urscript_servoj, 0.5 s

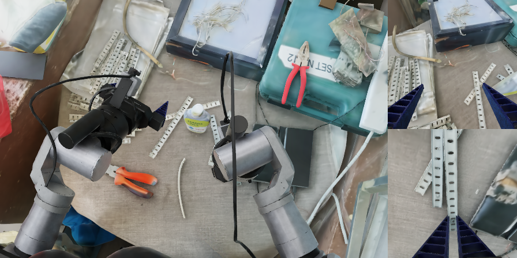R joints -45 -14 41 -78 -32 93 -81, 352 -59 23, 4 4 -100, 64 -77 0, 14. L joints 4 8 1 -119 14 54 96, 434 221 123, 80 -12 -59, -14 -99 2, 103. Camera 182 -12 1037, 23 10 -97, 40 -92 0
servoj([-0.7839, -0.2405, 0.7148, -1.3590, -0.5638, 1.6210, -1.4095]) # right
rq_move(221) # right
servoj([0.0687, 0.1416, 0.0144, -2.0847, 0.2454, 0.9470, 1.6724]) # left
rq_move(0) # left

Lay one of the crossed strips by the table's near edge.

servoj([-0.8110, -0.3016, 0.7214, -1.4950, -0.6308, 1.7058, -1.3469]) # right
rq_move(243) # right
